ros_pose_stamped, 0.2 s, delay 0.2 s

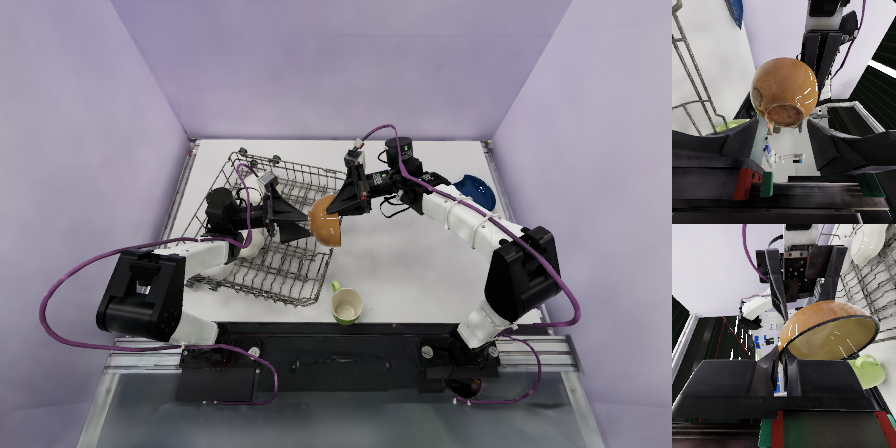R 261 20 295, -16 97 -16, 6 -15 -99, 7. L 260 87 233, 14 -99 0, -4 -1 100, 83. Camera -111 12 857, 51 0 -86, 0 -100 0
right_pose: {position: {x: 0.2613, y: 0.0199, z: 0.2953}, orientation: {x: -0.756, y: -0.077, z: 0.040, w: 0.648}}
right_gripper: {position: 0.0070}
left_pose: {position: {x: 0.2601, y: 0.0875, z: 0.2325}, orientation: {x: 0.707, y: 0.034, z: 0.065, w: 0.704}}
left_gripper: {position: 0.0835}

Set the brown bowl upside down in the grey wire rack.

right_pose: {position: {x: 0.2613, y: 0.0199, z: 0.2953}, orientation: {x: -0.757, y: -0.076, z: 0.039, w: 0.648}}
right_gripper: {position: 0.0000}
left_pose: {position: {x: 0.2629, y: 0.0785, z: 0.2358}, orientation: {x: 0.703, y: 0.032, z: 0.076, w: 0.706}}
left_gripper: {position: 0.0845}
